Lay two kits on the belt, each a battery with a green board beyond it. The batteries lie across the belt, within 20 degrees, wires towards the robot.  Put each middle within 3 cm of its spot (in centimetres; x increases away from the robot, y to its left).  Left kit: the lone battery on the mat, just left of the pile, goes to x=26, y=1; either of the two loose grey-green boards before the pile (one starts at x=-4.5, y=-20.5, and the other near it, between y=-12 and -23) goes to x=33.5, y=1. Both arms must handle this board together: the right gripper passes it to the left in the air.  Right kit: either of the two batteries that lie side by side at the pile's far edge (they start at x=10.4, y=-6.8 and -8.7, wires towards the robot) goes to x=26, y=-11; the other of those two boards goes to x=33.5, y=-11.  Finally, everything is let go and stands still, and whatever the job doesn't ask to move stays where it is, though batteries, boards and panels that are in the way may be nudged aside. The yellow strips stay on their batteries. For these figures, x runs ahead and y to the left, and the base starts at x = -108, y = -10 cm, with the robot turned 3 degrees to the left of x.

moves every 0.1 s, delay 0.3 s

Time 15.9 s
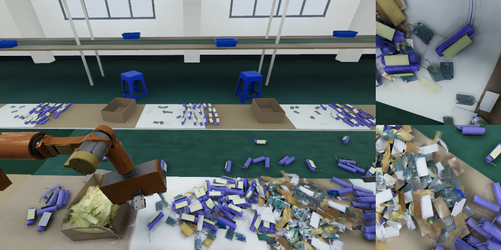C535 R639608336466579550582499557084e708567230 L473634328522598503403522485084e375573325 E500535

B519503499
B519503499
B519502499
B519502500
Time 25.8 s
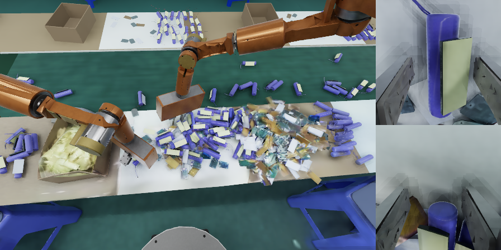C562 R497653339489599494588513547032e579543337 L465652303500600500418500557036e383572317 E494562

R501500497 L500502499
R501500498 L500502500
R501500498 L500502500
R501500498 L500502500
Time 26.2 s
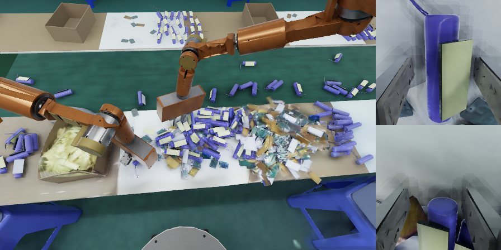C562 R497653338489599494588513547032e579542337 L465653303500600500418500557036e382574316 E494562

hold
Le499506498
Le499505498
hold
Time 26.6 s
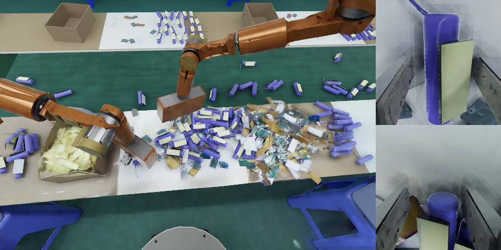C562 R497653338489599494588513547032e580542338 L465654303500600500418500557036e382575316 E494562

hold
hold
hold
R500500500500500500483 L500500500500500500479
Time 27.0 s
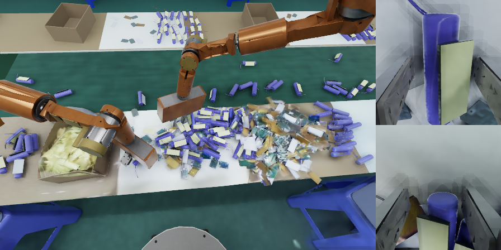C562 R497653338489599494588513547032e580542338 L465654303500600500418500557036e382576316 E494562

R500500500500500500483 L500500500500500500479
R500500500500500500493 L500500500500500500492
R500501500500500500493 L500500500500500500493
R500500500500500500493 L500500500500500500493
Le498509497
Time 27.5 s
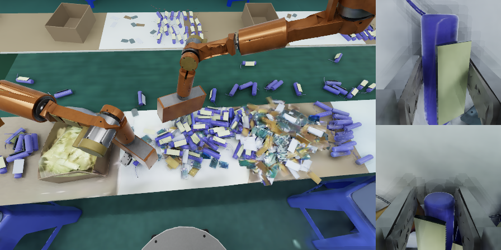C562 R497653338489599494588513547022e580542338 L465654303500600500418500557024e382577316 E494562

R497495503 L500494500e499507497
R493490506 L501488499
R492477511 L501478504
R492465514 L501470509
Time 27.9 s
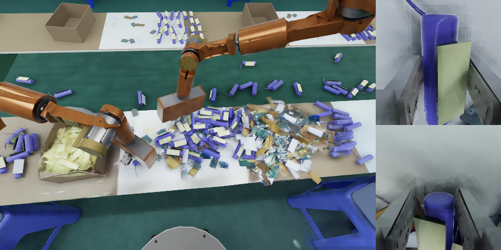C562 R498653338489599494588512546022e579541337 L464654303500600500418500557024e382577316 E494562

R498462520 L503470517
R504463524 L504472523
R503479515 L502484514
R501494504 L500496504e499504499
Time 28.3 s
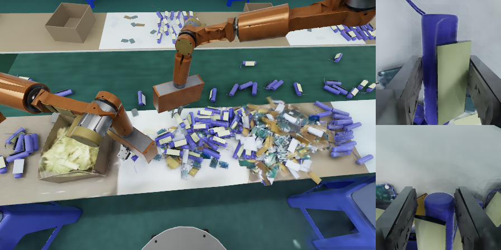C562 R495640343489599493588513547022e579536337 L465643306500600499418500557024e382572317 E494562

Le499507498
hold
hold
hold
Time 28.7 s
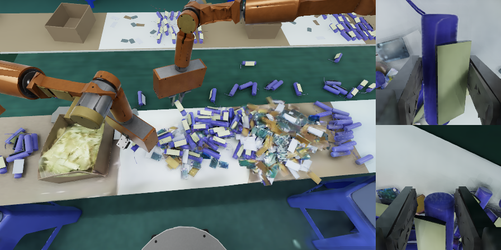C562 R496634348489599494588513546022e581533337 L466639310500600500418500557024e383569318 E494562

R501505509500503500490e499505500
R505516533500512499490e498517501
R513529556500521499490e498529502
R524538564500526498490e499534501
R530537556501524497490e499531500
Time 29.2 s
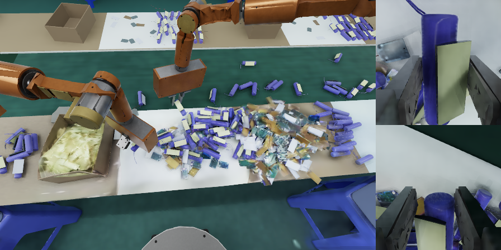C562 R496637354489599495591512539022e581536337 L466638310500600500418500557024e383570318 E494562

R523526534501515498490e500521500
R509510511500505499490e500509500
R501501502
hold
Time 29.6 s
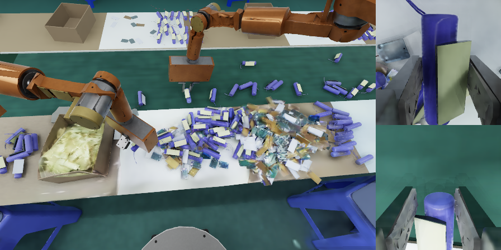C562 R508652377492600499599508508022e580547338 L466638310500600500418500557024e383570318 E494562

hold
hold
R500502500
R500504500
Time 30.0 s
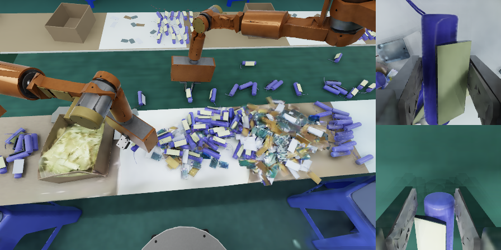C562 R508652378492600499599508507022e580549338 L466638310500600500418500557024e383570318 E494562

R500504500
R500504500
R500503500
R500502500
R500503500
R500503500
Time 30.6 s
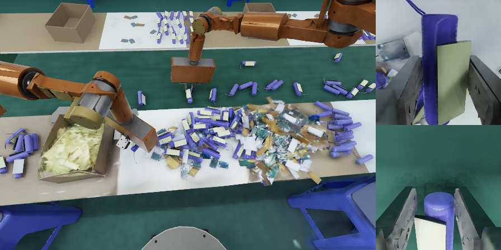C562 R508653377492600499599508507022e580550337 L466638310500600500418500557024e383570318 E494562

R500503500
R500502500
R499502500
R499503500
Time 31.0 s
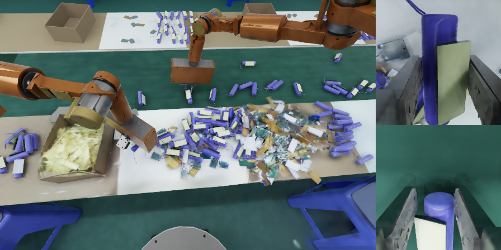C562 R508655378492600499599508507022e580550337 L466638310500600500418500557024e383570318 E494562

R500503499
R500503500
hold
hold
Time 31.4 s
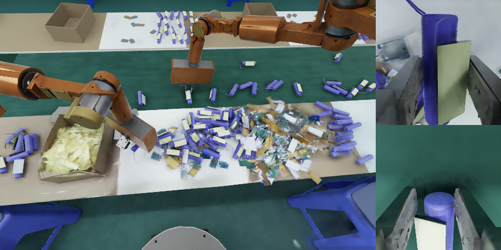C562 R508655377492600499599508507022e579551337 L466638310500600500418500557024e383570318 E494562

hold
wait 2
R500500500500500500514
R500500500500500500513
R500501499
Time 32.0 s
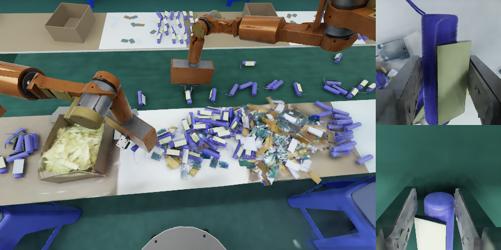C562 R507656378491600499599509507022e579551337 L466638310500600500418500557024e383570318 E494562

hold
hold
hold
R500500500
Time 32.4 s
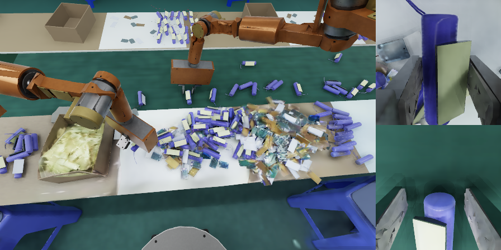C562 R507656378491600499599509507035e580549337 L466638310500600500418500557024e383570318 E494562

hold
R500482500
R500464500
R504452493
R509448484
R511449477
R513452473
R515456467
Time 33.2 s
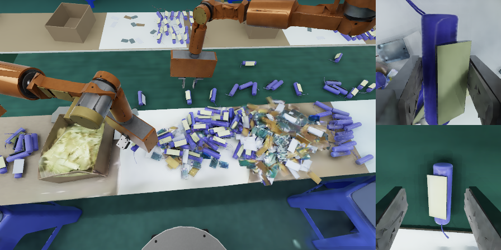C562 R509638373492600499599508508035e586538338 L466638310500600500418500557024e383570318 E494562

R517460465
R510477480
R502494497
hold
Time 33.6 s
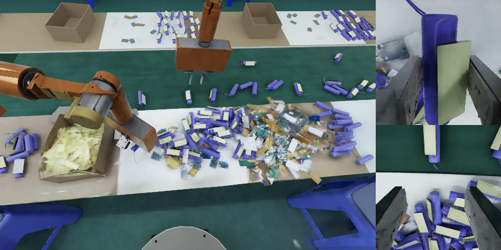C562 R515619359492600499599508508035e596524338 L466638310500600500418500557024e383570318 E494562

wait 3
R501503496500498500500e501501500
R505512484501490498500e501502501
R509522468503479496500e500503501
R514529453503471495500e500504501
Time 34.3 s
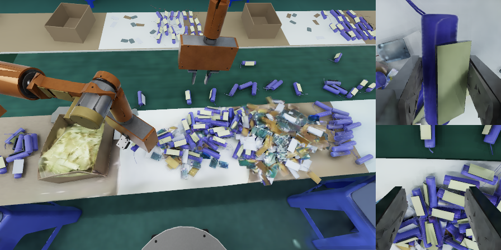C562 R516618357492600499599508509035e599520338 L466638310500600500418500557024e383570318 E494562

R519533443503465494500e499506501
R524533436503461495500e499506502
R528530431501459497500e500506501
R531525430499459498500e500506501
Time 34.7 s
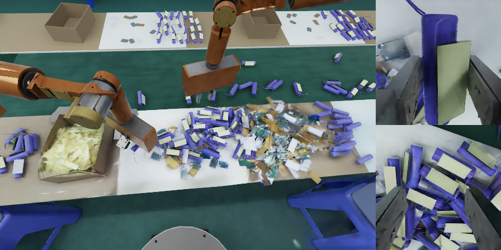C562 R522629339499600502587500549035e600522338 L466638310500600500418500557024e383570318 E494562

R531519434498463498500e499506501
R529514442498468499500e498505501
R523508456498475501500e500504501
R515503473498486501500e501502501
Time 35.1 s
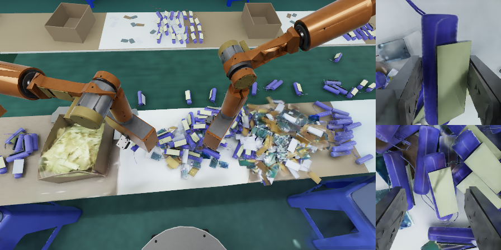C562 R535640309501600502543498590035e600524339 L466638310500600500418500557024e383570318 E494562

R505501491499495500500e500501500
hold
hold
hold
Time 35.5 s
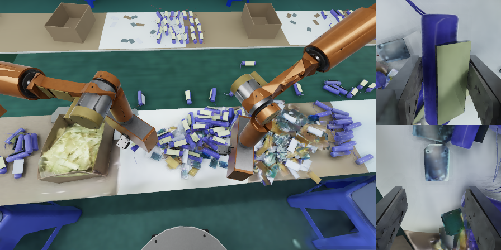C562 R542642296500600500520500598035e599525339 L466638310500600500418500557024e383570318 E494562

hold
L502501503e501501500
L506502512500498500490e505501501
L512503522500494500490e509501501
L516505533500492500490e514501502
L518506541500491499490e518501502
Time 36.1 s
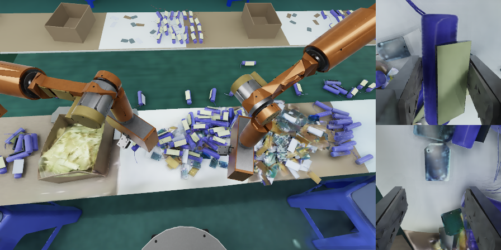C562 R542643296500600500520500598035e599525339 L467639312499600500417500556024e384570318 E494562

L519507546500489499490e521502502
L518508550500487500490e525502501
L515508552500487500490e527501501
L511508552500487500490e526501500
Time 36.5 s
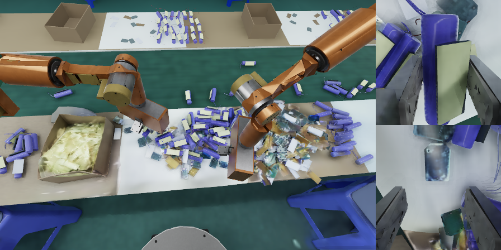C562 R542643296500600500520500598035e599526339 L474642329500600500410500543024e391571319 E494562

L508508549500487500490e526501499
L505507545500487500490e525501499
L501507540500488500490e523501498
L498506533500490500490e520501498
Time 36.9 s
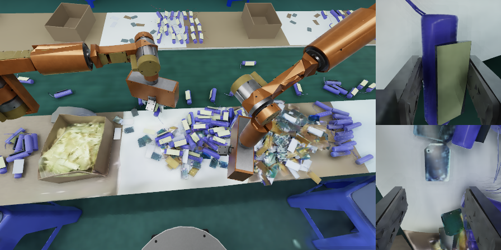C562 R542643296500600500520500598035e599526339 L479645352500600500403500524024e402571319 E494562

L497505526500492500490e517500498
L497504519500494500490e513500499
L498502511500496500490e508500499
L500501503e504500500
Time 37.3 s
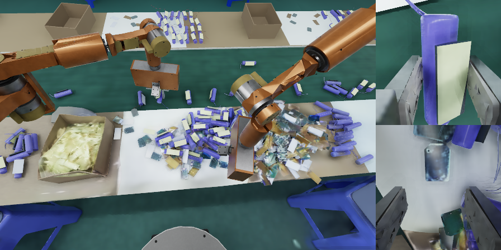C562 R542643296500600500520500598035e599526339 L478648368500600500400500509024e410572318 E494562

hold
hold
hold
hold
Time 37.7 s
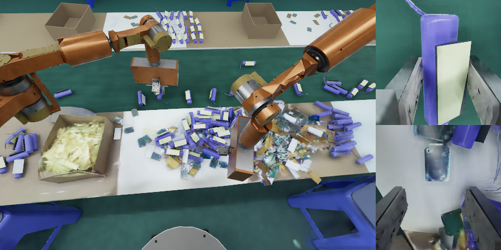C562 R542643296500600500520500598035e599526339 L478648370500600500400500506024e412572318 E494562

R501506500 L500502500
R502511500 L500504500
R503511499 L500505500
R502510499 L500504500
R501509500 L500504500
R501508500e495500500 L500503500
R502507500e495499500 L500503500
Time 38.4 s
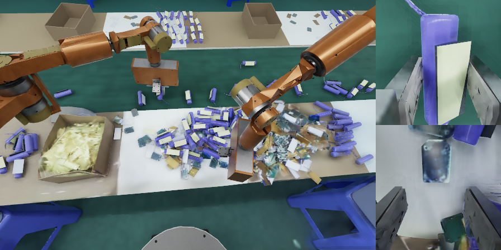C562 R543647296500600500519500598035e599528339 L478649370500600500400500505024e412572317 E494562

R502507500 L500503500
R501506500 L500503500
R501505500 L500502500
R501505500 L500502500
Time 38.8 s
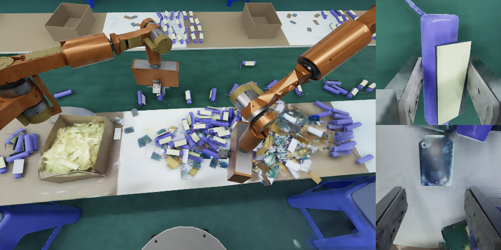C562 R543650296500600500519500598035e598529340 L478651370500600500400500505024e413573317 E494562

R500505500500499500500 L500502500
R500504500e495498499 L500503499
R500500500 L500500500 B500500500
R500500500 L500500500
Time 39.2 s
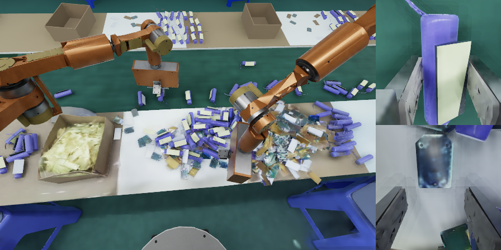C562 R544651296500600500520500598035e597530340 L478651370500600500400500505024e413573317 E494562

R501497499 L500502499
R501492499 L500502499
R501490500
R500494500
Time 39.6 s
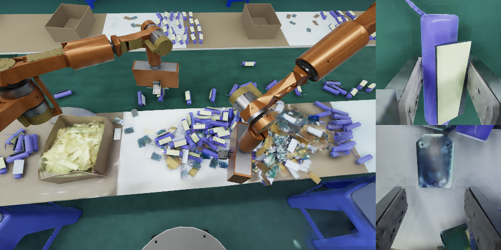C562 R543651297500600500519500598035e597528339 L478651371500600500400500505024e413573317 E494562

hold
hold
hold
R499501499500500500495 L500503500
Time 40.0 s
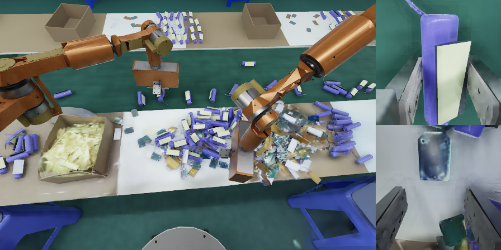C562 R544648297500600500519500598035e597526339 L478651371500600500400500505024e413573317 E494562

R498501499500500500495 L500504500
R498501499 L500504500
R497501499 L500504500
R497501499 L500504499
R499502499 L500504499
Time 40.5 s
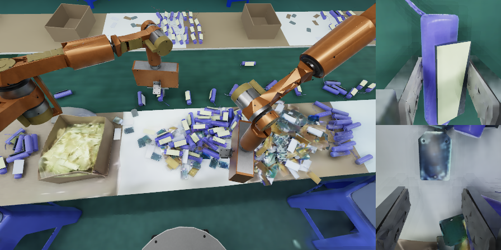C562 R544648296500600500519500598032e597526339 L478652371500600500400500505024e413573317 E494562

R500503500e495497499 L500504499
R500504500e494497499 L500504500
R500503499 L500503500
R500503499 L500503499
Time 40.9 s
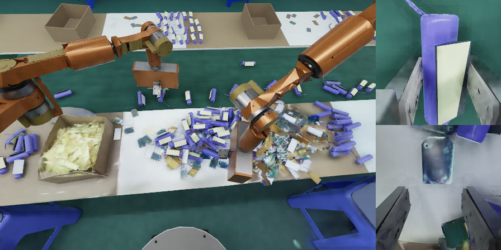C562 R543649296500600500519500598031e596526339 L478652371500600500400500505023e413574317 E494562

R500503500 L500503499
R500503500 L500504500
R500503499 L500503500
R500503499 L500503500
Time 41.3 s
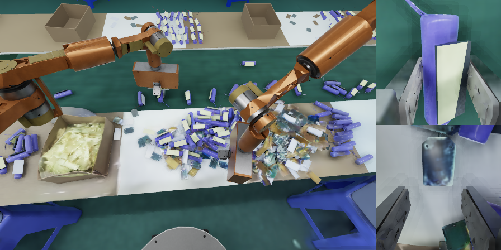C562 R543649296500600500519500598031e595526339 L478653371500600500400500505023e413574317 E494562

R499504500e495498499 L500503499
R499504500e494497499 L500503499
R500503499 L500502500
R500503499 L500502500
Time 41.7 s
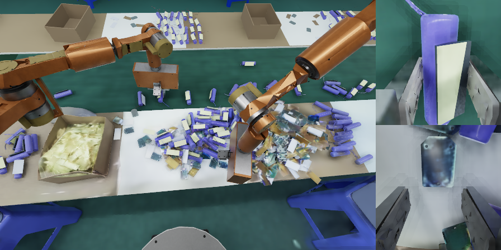C562 R543651296500600500519500598031e594526339 L478654371500600500400500505023e413574317 E494562

R500503500 L500503499
R500503500 L500503500
R500503499 L500503500
R500503499 L500503499
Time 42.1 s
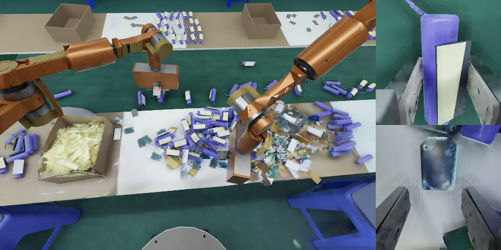C562 R543651296500600500519500598031e593526339 L478654371500600500400500505023e413575317 E494562

R500504500 L500503499
R500504500e495498499 L500502500
R499503499e494497499 L500503500
R499502500 L500503499
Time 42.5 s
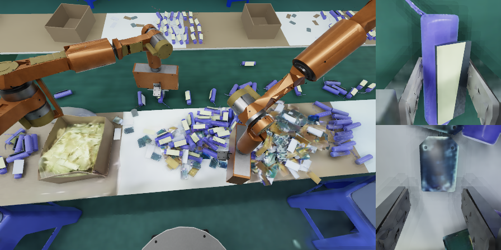C562 R543652296500600500519500598031e592526339 L478654371500600500400500505023e413575317 E494562

R500503500 L500503499
R500503499 L500504500
R500503499 L500504500
R500503500 L500504499
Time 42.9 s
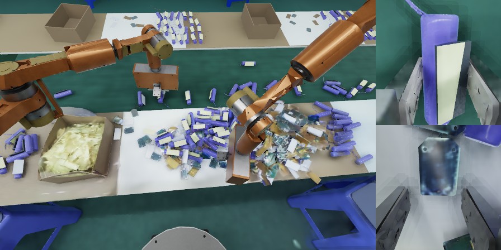C562 R543653296500600500519500598031e591526338 L478655371500600500400500505023e413575317 E494562

R500502500 L500504499
L500503500
Re496497499 L500502500
Re496497499 L500502499
